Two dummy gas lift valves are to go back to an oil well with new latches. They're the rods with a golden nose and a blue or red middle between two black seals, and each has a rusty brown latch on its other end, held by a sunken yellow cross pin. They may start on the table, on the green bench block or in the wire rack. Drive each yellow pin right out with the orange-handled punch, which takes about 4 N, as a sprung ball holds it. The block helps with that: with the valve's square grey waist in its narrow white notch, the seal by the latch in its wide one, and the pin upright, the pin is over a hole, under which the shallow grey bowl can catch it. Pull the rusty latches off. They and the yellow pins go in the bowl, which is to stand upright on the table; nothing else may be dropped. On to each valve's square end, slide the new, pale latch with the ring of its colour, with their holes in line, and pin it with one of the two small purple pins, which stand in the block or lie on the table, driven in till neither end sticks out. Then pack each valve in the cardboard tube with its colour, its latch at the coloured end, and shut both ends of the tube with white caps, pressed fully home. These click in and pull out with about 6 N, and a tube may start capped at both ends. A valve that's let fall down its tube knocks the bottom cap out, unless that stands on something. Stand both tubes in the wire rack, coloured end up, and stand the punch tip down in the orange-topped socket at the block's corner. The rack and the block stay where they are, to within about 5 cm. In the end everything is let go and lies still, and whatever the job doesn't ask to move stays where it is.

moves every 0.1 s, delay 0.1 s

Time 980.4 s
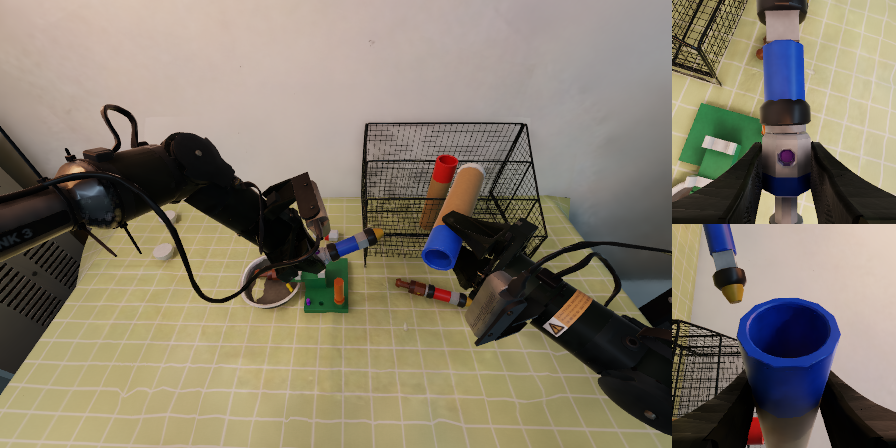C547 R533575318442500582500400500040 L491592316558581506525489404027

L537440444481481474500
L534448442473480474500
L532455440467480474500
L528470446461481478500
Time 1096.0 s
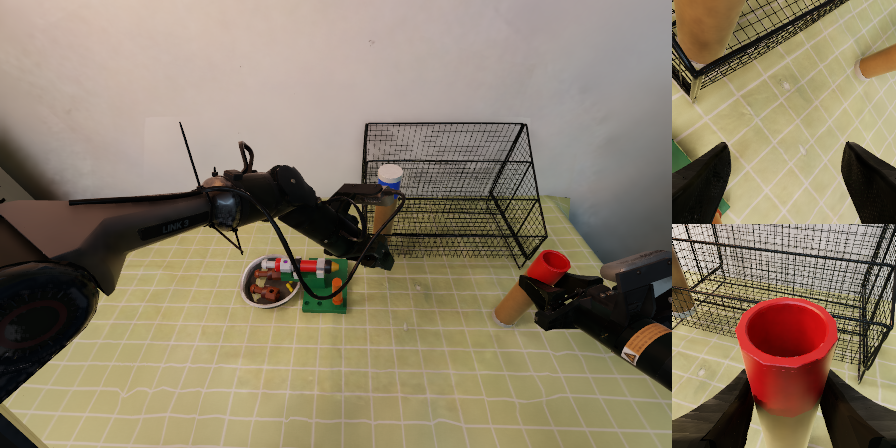C547 R577605318476540588596499527041 L514609328561579508566456439069

R502507498
R502507498
R502507498
R502507498
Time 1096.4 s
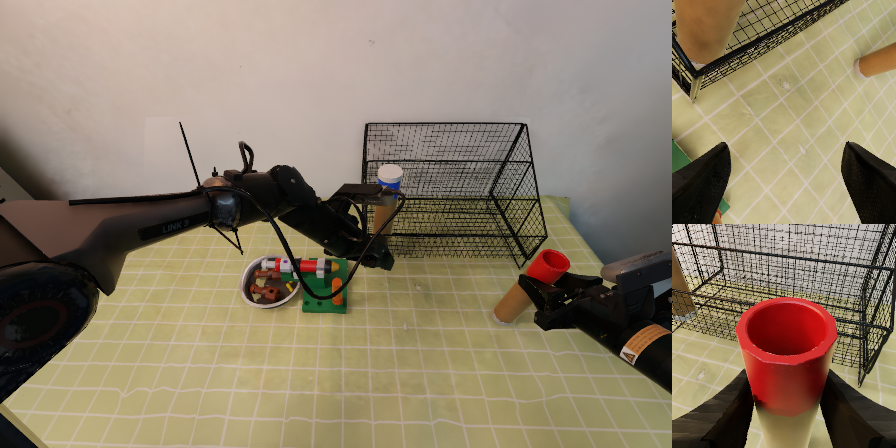C547 R577605318476539589596499527041 L514609328561579508566456439069

R502507498
R502507498
R502506498
R501506498
R502506498
R501505498
R501505498
R501506498
R501505498
R501505498
R501505498
R501505498
R501505498
R501505498
R501505498
R501495498 L491502503504507504500
R501486498 L481504505508513508500
R497476500501497494490 L465506508513524514490
R493465504507493487490 L453507511517532518490
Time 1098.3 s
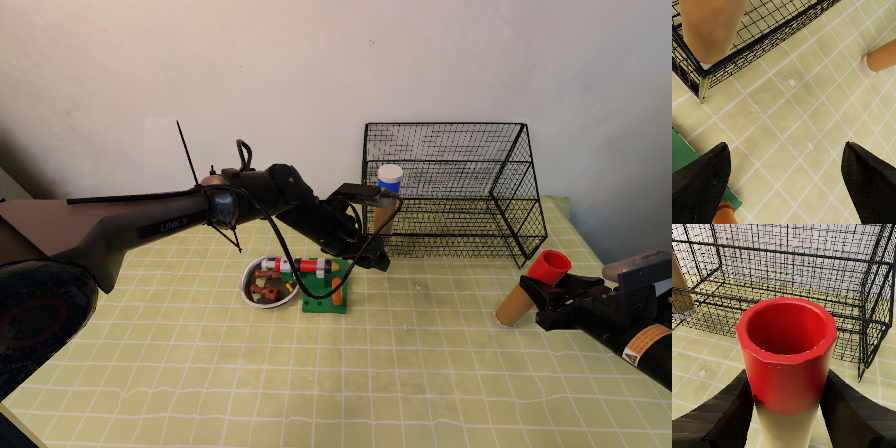C547 R578605317477542588597499526041 L511609329558581508563461433067

R484454509516486476490 L444507512517537521487
R476444513524480469490 L439508511516539522492
R467441513529475465490 L434508510513538523491
R462441511530472463490 L430508509510538524495
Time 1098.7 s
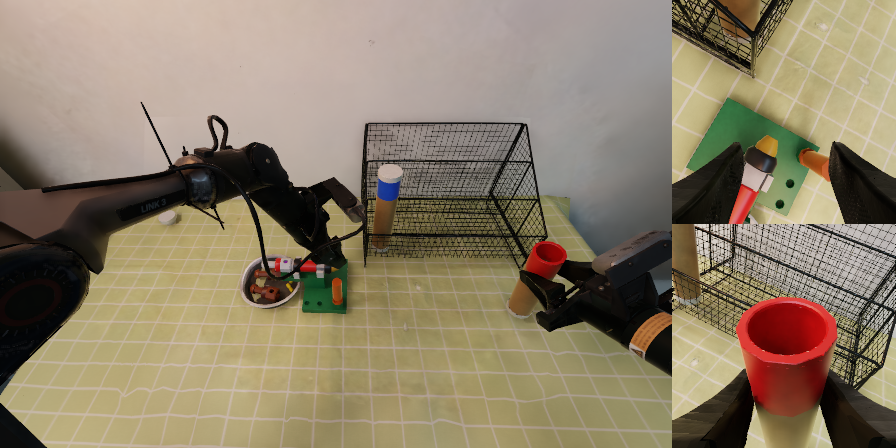C547 R574598318475541588587470539041 L493610334543590505537487408051

R456444509531471465490 L436506506507533522500
R452447507532469467490 L442505504504529520500
R447453504533468469490 L456505502501521515500
R443456502533467470490 L467504501500516511500
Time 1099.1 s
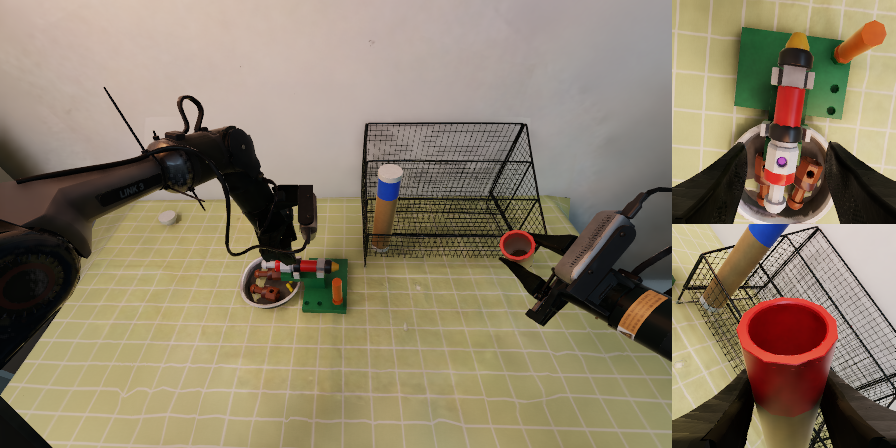C547 R561588320461532586550428549041 L473611336524597502504501400048

R438460499534465473490 L480504501499509507500
R435463496534464475490 L490504500498505504500
R439466493533467480490 L495504500498502502500
R444467491531471485490 L497504500
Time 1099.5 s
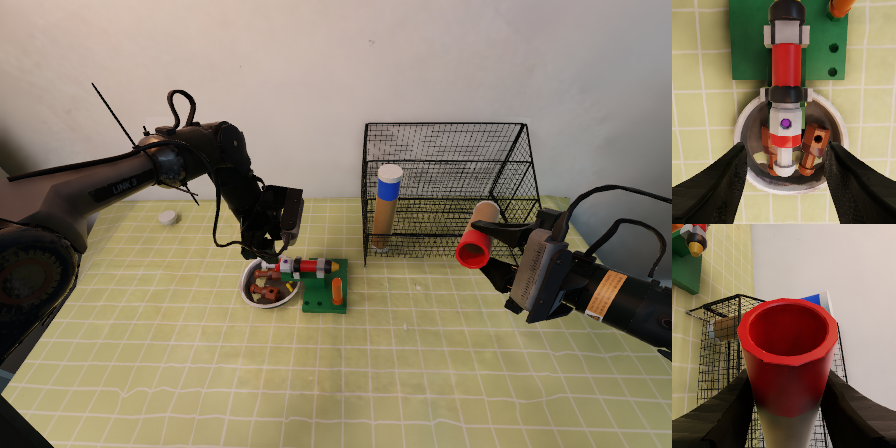C547 R544584320440528575501406535041 L468610337518598501494502400048

R456467491526478492490 L496504500
R465468493522483496490 L497504500
R477469495515489501490 L497503500
R485470497510493504490 L498502500
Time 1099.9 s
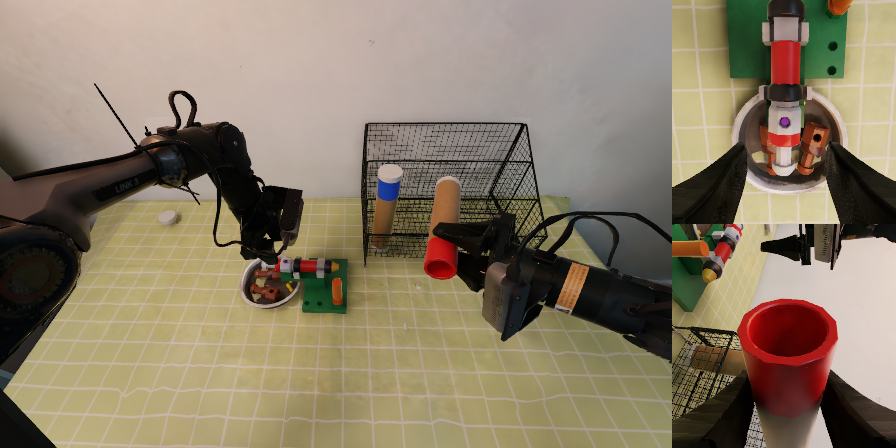C547 R532583319429525566478403512041 L467611337517599500494501400048

R490471498507495507490
R491472498506496507490
R491473498506496507490
R491473498505496507490
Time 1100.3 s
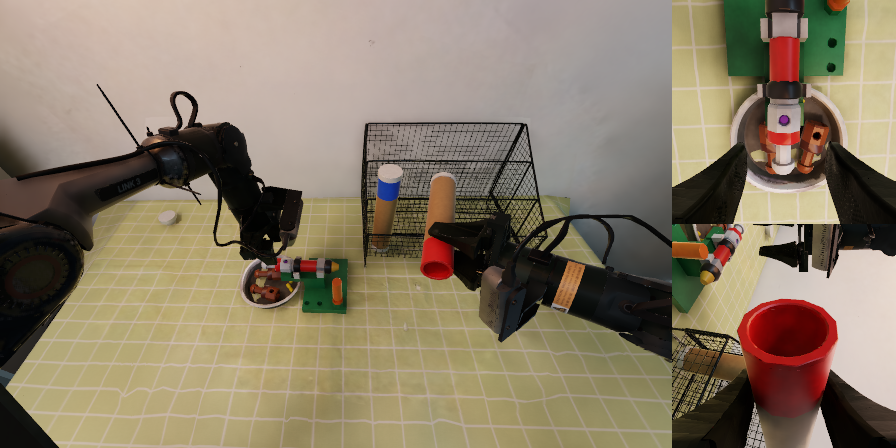C547 R531582319428524565477403509041 L467611337517599499493501400048

R493477498505497506490
R495484498503498505490
R498491498502499503490
R499495499
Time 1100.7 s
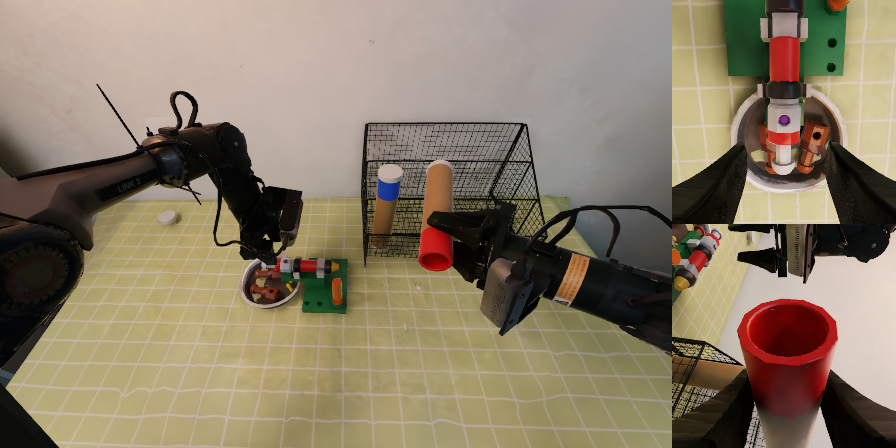C547 R529576318425517564482402505041 L467611337517599499493501400048

R500498499
hold
hold
hold
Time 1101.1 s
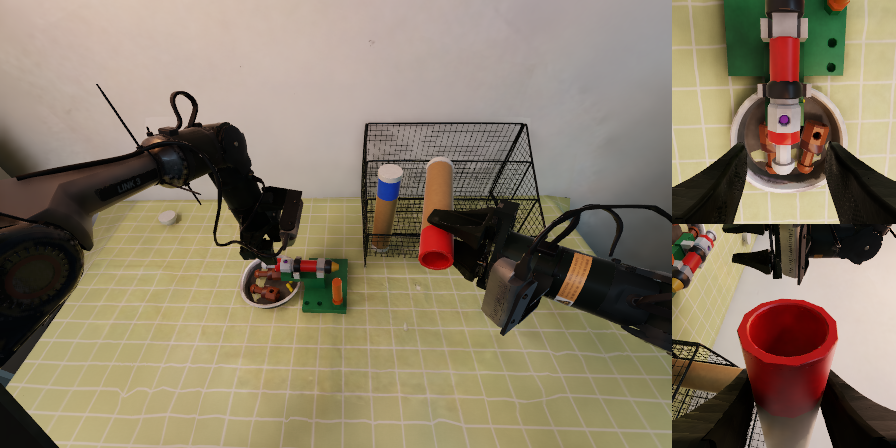C547 R529575318424516563482402504041 L467611337517599499493501400048

hold
L504512501
L508525501501501499500
L509532501
L509534501
L509527500
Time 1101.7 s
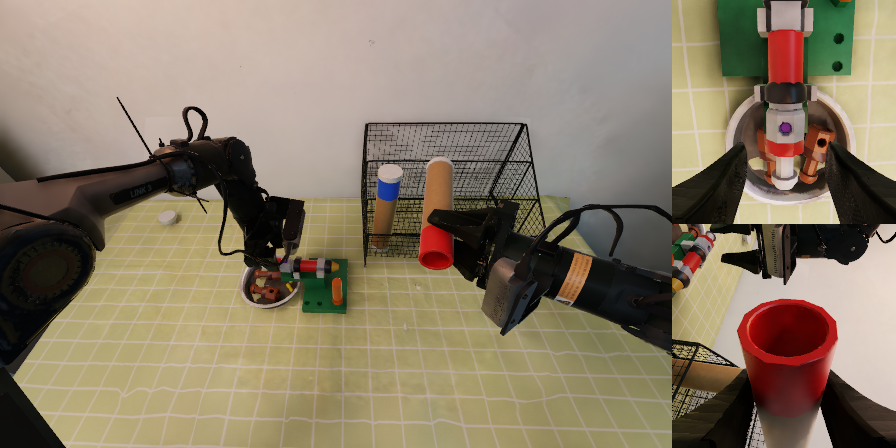C547 R529575318424516563482402504041 L467618337516599499493501400048

L509521500
L507512499500499499486
L506507498500499499486
L505503498500499499493
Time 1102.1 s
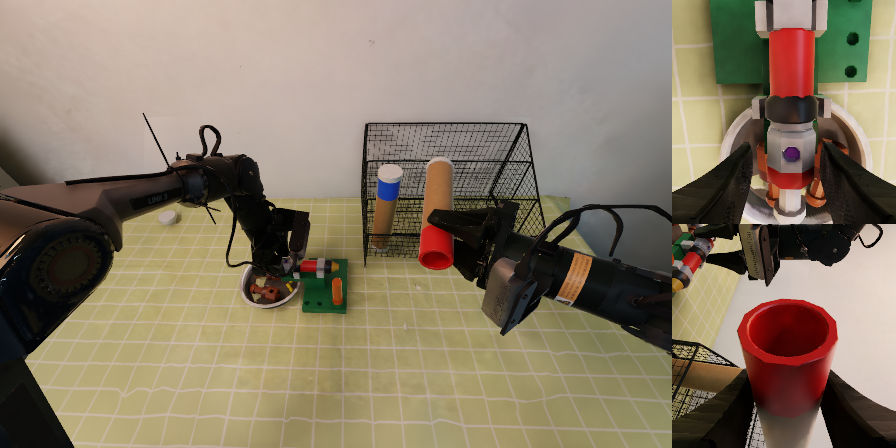C547 R529575318424516563482402504041 L468624338516599500493501400038

L504503498
L504502497
L504502497
L504502498500500499466
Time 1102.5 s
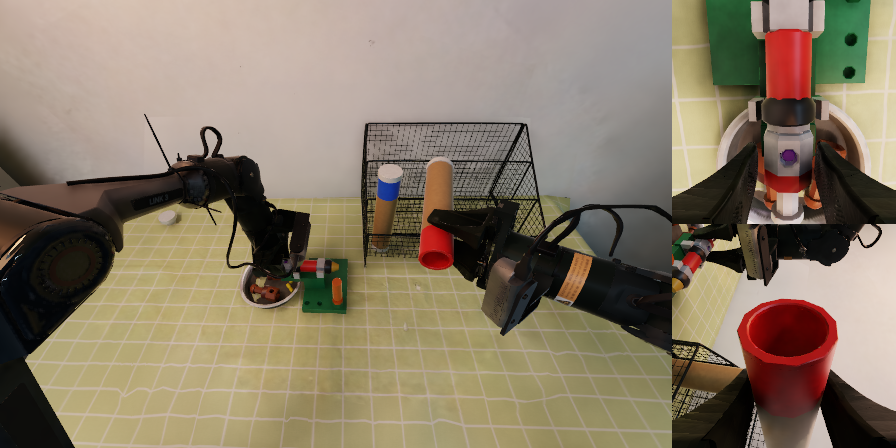C547 R529575318424516563482402504041 L469625337516599500493501400035

L503500500500500499466
L501500500500500500475
L501500500500500500475
L501500500500500500475
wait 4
L499490500500500500508
L498480500
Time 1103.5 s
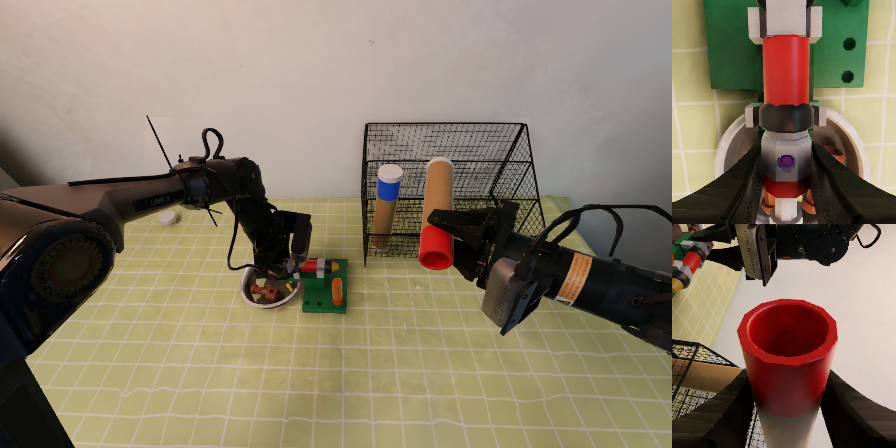C547 R529575318424516563482402504041 L469625337517599499493501400026

L498476501
L498473501
L510468494502495496500
L523464487504490491500
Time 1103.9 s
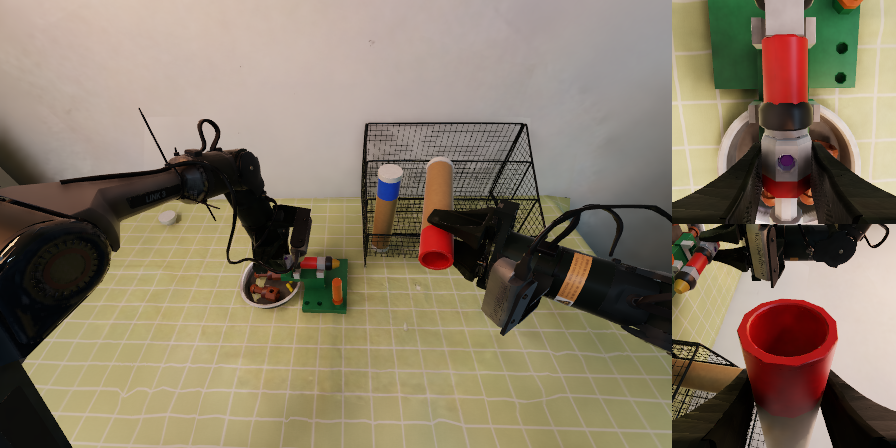C547 R529575318424516563482402504041 L470621336517599499494500400027

L537453475503483484500
L546446465503478479500
L546441458500475475500
L545439454498474473500
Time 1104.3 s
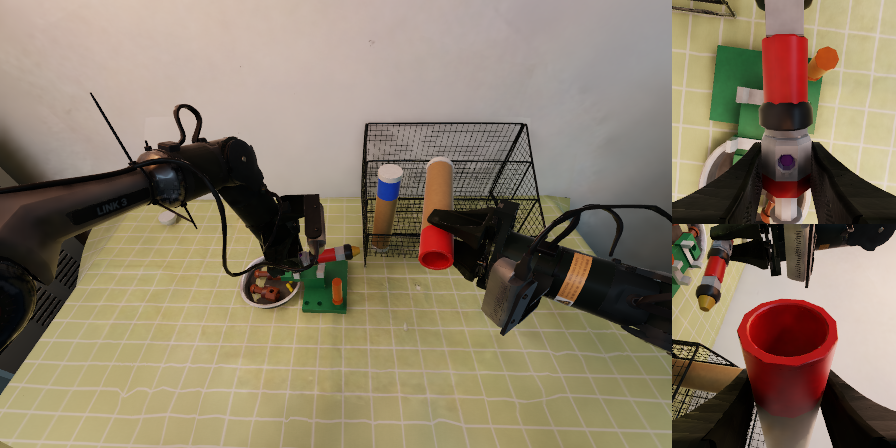C547 R529575318424516563482402504041 L481607327532595504511501401027

L541440450493474472500
L539442447490474471500
L536444442484475469500
L534447440480475468500
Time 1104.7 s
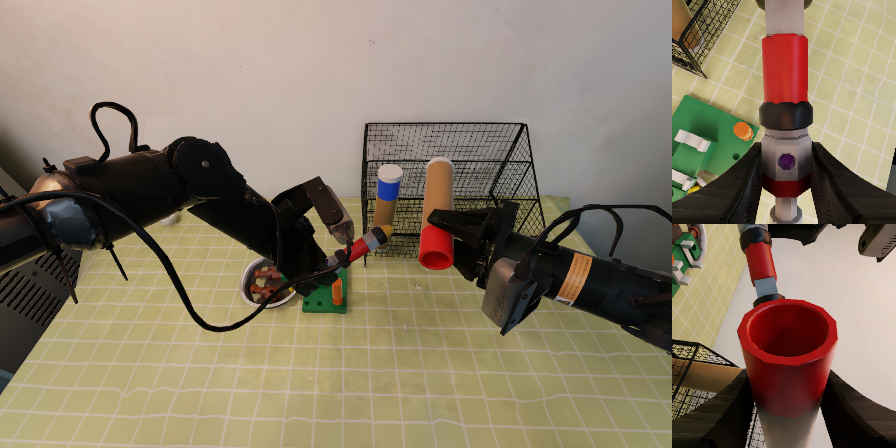C547 R529575318424516563482402504041 L495590309556583509537484409027

L534452440473476468500
L533457442467477469500
L534468450462479474500
L535478457458481478500
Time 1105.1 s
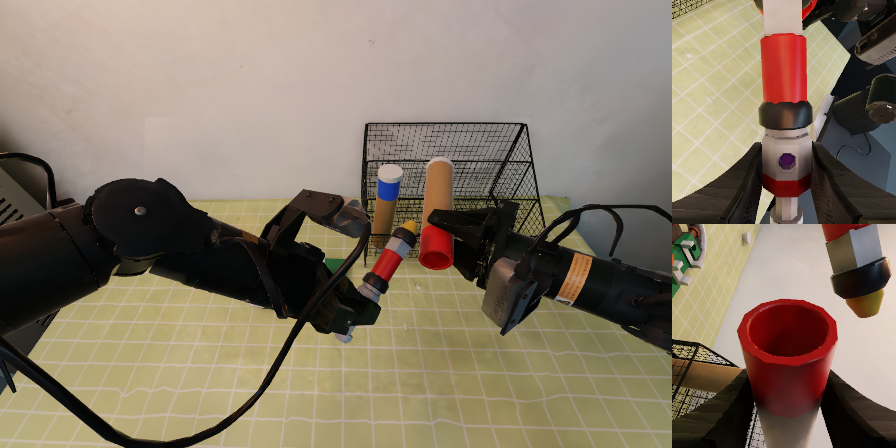C547 R529575318424516563482402504041 L507577287577563503548444432027

L533490468461483485500
L530497476464486490500
L524502486473490495500
L519505492480492498500
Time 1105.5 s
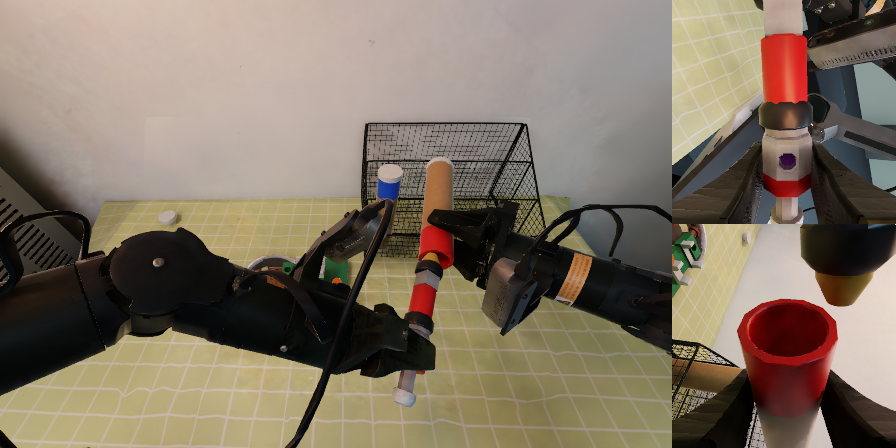C547 R529575318424516563482402504041 L518575274586550492547416473027

L511503498490495499500
L505499502496497499500
L502497503
L501496503
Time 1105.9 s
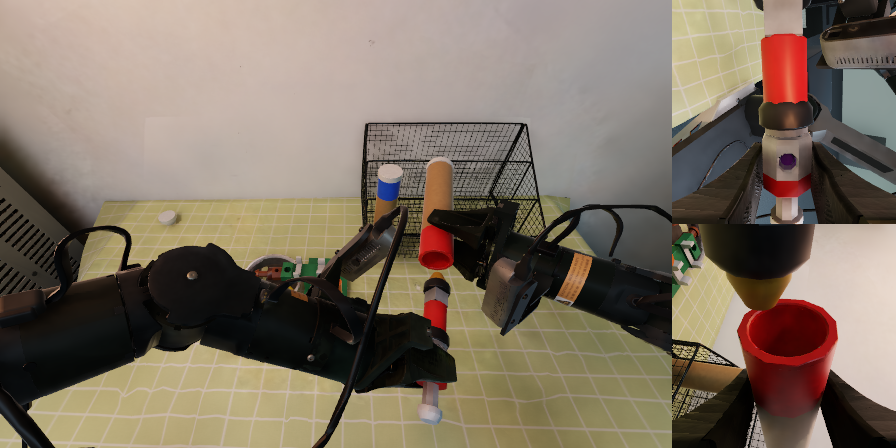C547 R529575318424516563482402504041 L521576272587549490548413487027

L501496503
L501496503
L501497503
L500497503
L500497503
L500498502
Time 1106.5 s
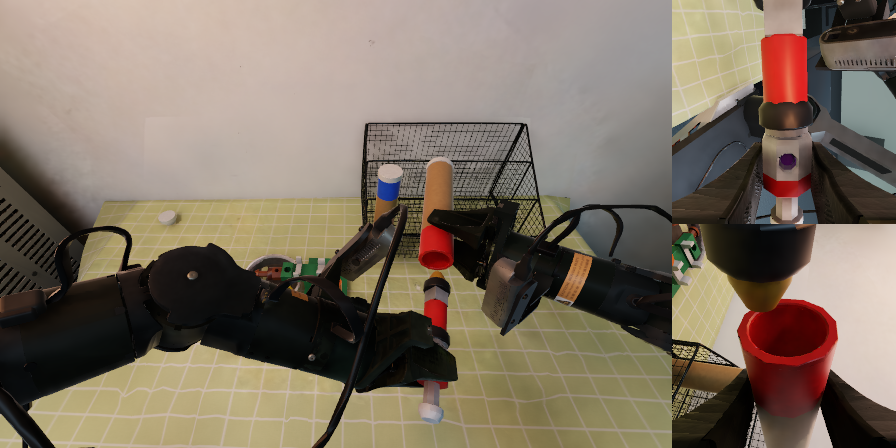C547 R529575318424516563482402504041 L522576273587549490547413488027

L500498501
hold
hold
hold
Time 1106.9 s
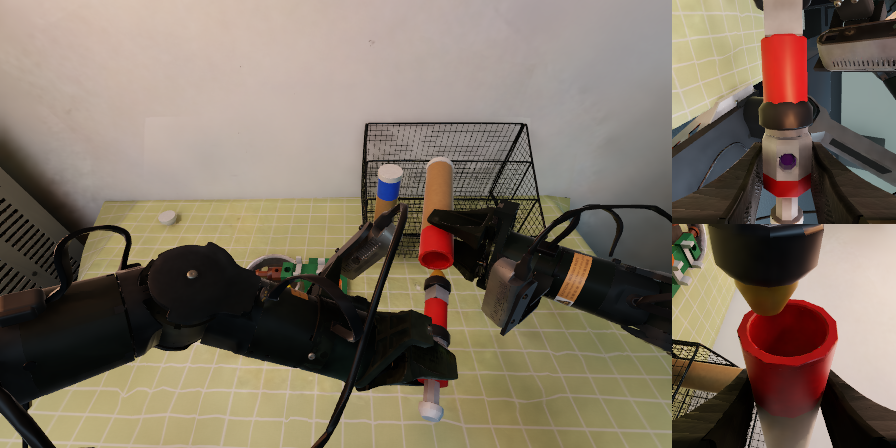C547 R529575318424516563482402504041 L522576273587548490547413487027

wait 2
L499499501503499499500
L499499503506498498500
L498500503505498499500
L498500500503499500500
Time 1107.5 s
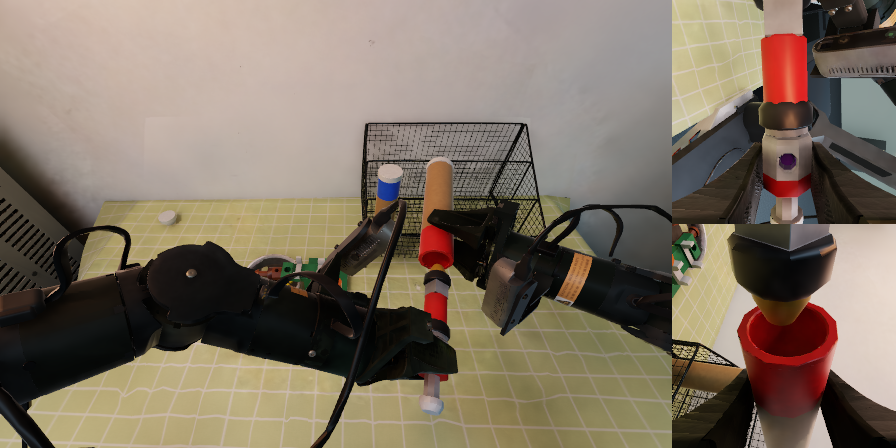C547 R529575318424516563482402504041 L522576274588548493546413485027

L498501497
L498501496
L497501497
L497501497
L498501497
